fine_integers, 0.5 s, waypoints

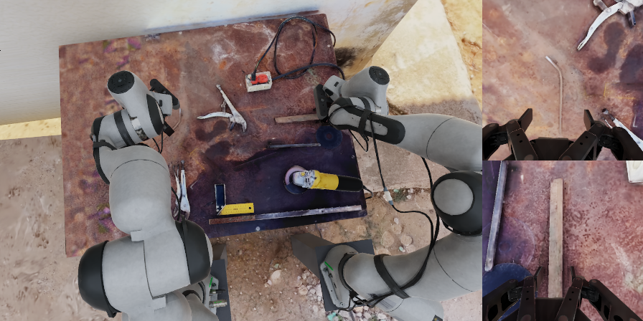R 599 -289 14, 1 26 -97, 100 -2 0, 51. L 609 335 115, -1 0 -100, -77 -64 0, 88. Camera 274 74 1086, 16 -2 -99, -13 -99 0
59906,-28906,1390,-21099,-20607,-2801,5065,60851,33462,11533,28419,-13387,-91,8839

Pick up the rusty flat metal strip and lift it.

59655,-28726,1686,-21069,-20625,-2755,5069,60846,33475,11533,28418,-13391,-94,8923
